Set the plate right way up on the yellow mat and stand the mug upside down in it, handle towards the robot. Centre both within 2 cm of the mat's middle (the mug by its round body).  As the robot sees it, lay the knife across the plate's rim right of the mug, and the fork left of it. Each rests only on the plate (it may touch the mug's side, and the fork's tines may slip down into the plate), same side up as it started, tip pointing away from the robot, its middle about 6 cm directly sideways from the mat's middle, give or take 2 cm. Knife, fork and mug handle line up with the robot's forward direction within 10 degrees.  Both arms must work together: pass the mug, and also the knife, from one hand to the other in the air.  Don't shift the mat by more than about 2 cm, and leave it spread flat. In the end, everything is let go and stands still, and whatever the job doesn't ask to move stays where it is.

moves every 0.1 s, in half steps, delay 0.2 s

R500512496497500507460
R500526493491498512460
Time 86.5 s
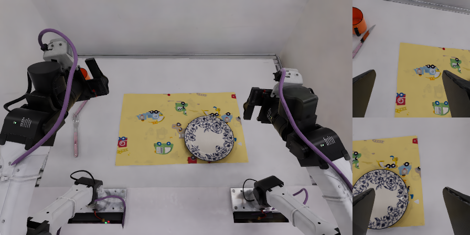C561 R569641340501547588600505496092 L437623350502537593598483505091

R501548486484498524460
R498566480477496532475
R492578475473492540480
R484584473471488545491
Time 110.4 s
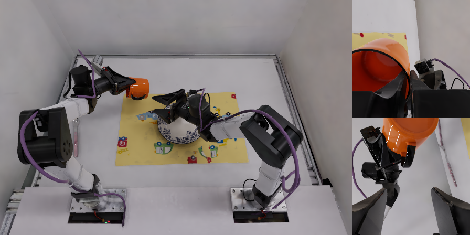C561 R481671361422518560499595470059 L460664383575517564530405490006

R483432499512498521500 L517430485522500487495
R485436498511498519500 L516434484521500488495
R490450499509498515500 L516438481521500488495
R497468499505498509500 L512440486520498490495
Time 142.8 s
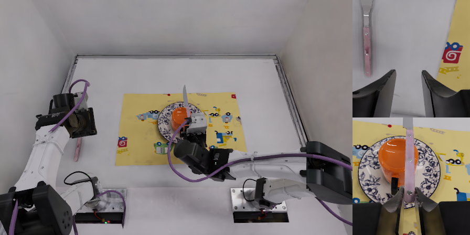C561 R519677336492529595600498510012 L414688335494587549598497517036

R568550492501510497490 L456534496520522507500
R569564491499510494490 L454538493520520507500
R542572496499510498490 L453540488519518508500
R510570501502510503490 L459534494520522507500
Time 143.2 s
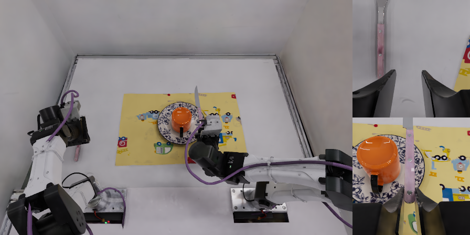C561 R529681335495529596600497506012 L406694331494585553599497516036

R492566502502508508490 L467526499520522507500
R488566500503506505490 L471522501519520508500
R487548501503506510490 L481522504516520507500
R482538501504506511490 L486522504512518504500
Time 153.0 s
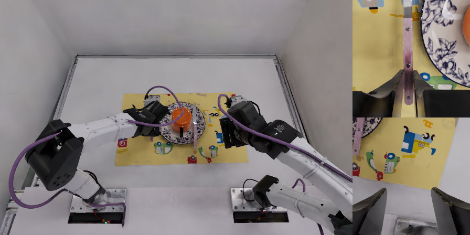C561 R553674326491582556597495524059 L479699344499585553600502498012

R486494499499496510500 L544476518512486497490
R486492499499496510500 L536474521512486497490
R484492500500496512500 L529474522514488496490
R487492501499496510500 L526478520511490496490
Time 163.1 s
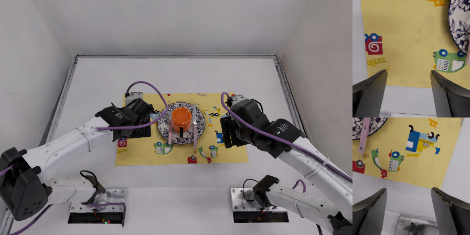C561 R551673326486582555597499525059 L464683336495584554600502506060

hold
hold
hold
hold
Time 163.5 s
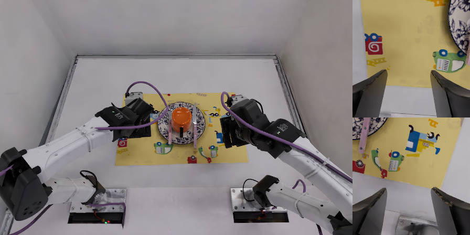C561 R551673326486582555597499525059 L464683336495584554600502506060

hold
hold
hold
hold
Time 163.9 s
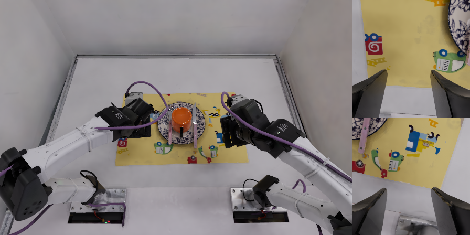C561 R551673326486582555597499525059 L464683336495584554600502506060

done
